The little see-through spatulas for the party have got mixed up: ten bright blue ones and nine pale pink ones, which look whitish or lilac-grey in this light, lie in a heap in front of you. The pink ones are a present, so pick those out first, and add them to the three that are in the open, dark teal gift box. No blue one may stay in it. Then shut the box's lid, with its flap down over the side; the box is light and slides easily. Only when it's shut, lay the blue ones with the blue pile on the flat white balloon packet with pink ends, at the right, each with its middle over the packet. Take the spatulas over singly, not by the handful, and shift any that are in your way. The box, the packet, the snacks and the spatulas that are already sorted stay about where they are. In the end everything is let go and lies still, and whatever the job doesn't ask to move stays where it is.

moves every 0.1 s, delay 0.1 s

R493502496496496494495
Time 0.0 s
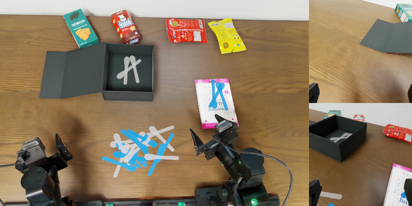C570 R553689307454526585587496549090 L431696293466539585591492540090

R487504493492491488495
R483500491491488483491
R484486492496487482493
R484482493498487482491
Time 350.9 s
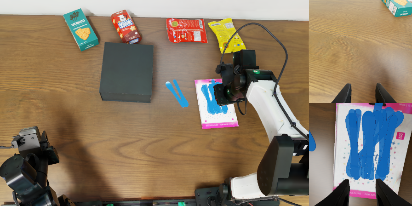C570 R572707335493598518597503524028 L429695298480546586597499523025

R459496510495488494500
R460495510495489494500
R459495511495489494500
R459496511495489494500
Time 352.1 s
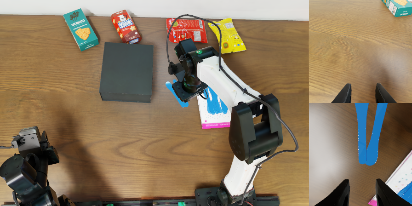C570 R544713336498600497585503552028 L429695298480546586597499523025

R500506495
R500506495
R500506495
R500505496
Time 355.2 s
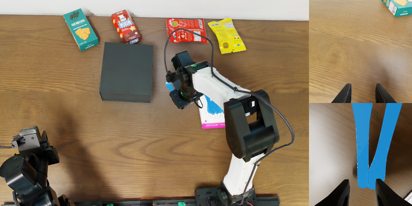C570 R544726336499600501586500552028 L429695298480546586597499523025

R502515496496499498500
R502512496496499499472
R501506498498499499472
R498506497498499501490
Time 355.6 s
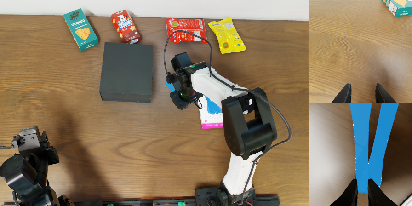C570 R545728336502600501585498552011 L429695298480546586597499523025

R497506497498499502490
R497494498497499502490
R497483500
R496469502
R494457509502500502490
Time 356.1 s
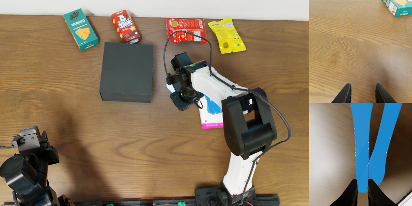C570 R545727333503600495585500553011 L429695298480546586597499523025

R493447514506500503490
R492440516508500504490
R492450516509500505490
R492463517510500505490
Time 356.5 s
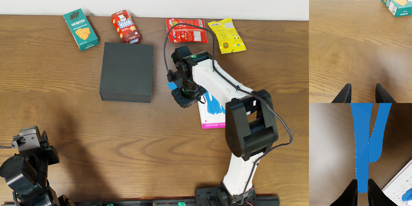C570 R545717332505599491585501553011 L429695298480546586597499523025

R494475512508500504490
R495478509507500504490
R495478510507500504490
R495478509507501504490
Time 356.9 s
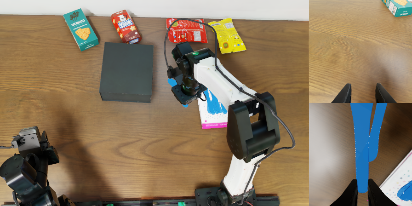C570 R545715334504600493585500553011 L429695298480546586597499523025

R496481509506501503490
R497487506504500502490
R499495503
hold
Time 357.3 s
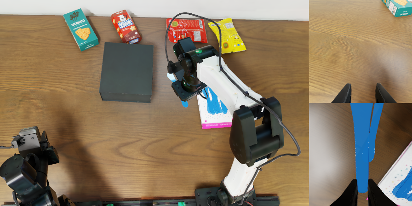C570 R544710336501600499585500553011 L429695298480546586597499523025

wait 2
R514501498500503500490
R529502495500506500490
R541503491500508500490
R548508488498508499490
R546511486497507499490
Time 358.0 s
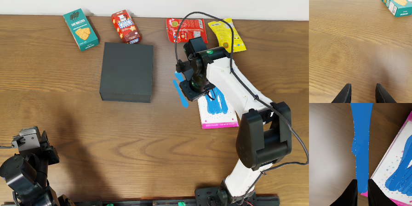C570 R551708336500600500588500548011 L429695298480546586597499523025

R545512486497507499490
R545511485498507499490
R545510485498507499490
R545511485498506499490
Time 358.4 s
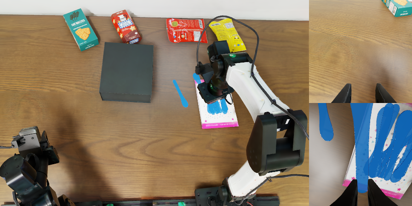C570 R566709333500600500592500539011 L429695298480546586597499523025

R544513485497506499490
R530512487497504500490
R525516487497504500490
R523519487497504500490
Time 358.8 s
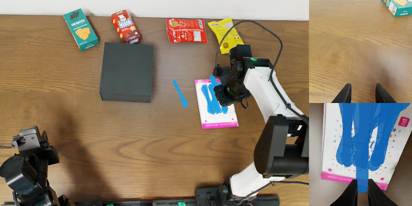C570 R578710332500600501595500532011 L429695298480546586597499523025

R524520486497505500490
R516517487497503500490
R510519488497502500490
R506520489496501500490
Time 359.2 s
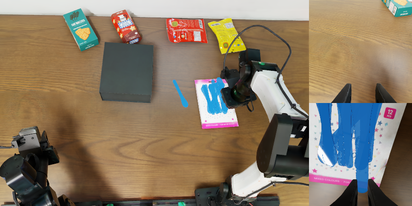C570 R584713331500600501596500528011 L429695298480546586597499523025

R506522488496502500490
R506522488496502500490
R506523487495502500490
R506523487494502500490
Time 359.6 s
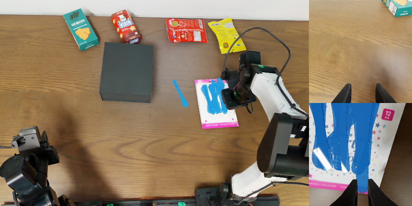C570 R585715331500600503596499527011 L429695298480546586597499523025

R505522487494502500490
R504524486493502500490
R504524486493502501490
R504523485493502501518
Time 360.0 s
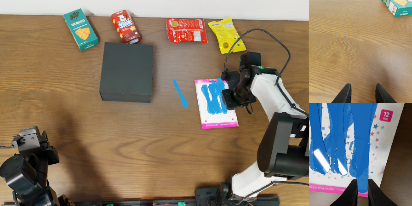C570 R585716332500600504596499526011 L429695298480546586597499523025

R503521485493502501518
R502520486493501500514
R502519486493501500500
R502519486493501500500
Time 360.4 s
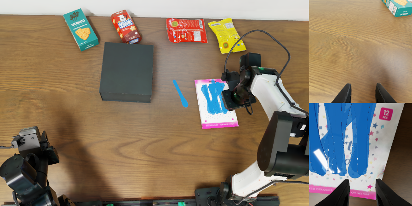C570 R585717331500600504597499526028 L429695298480546586597499523025

R502519487494501500500
R502515489495501500500
R503508494497501500500
R502503498
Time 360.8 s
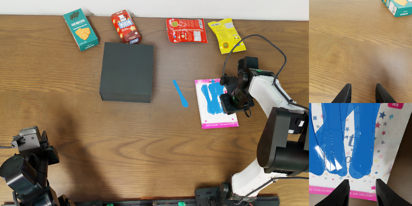C570 R585721328500600499597501526028 L429695298480546586597499523025

R502501499
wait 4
R500478500
R499456500500498500500
R493446511503497500500
